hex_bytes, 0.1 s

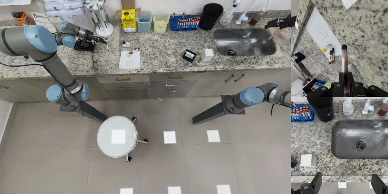R 754 640 658, -1 88 47, 100 1 0, 87. L -353 933 811, 76 64 4, -57 64 52, 10. Camera 1039, -1 95 32, 100 1 0

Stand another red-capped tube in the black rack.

8008008008008008000088378837607E17738DEFF7
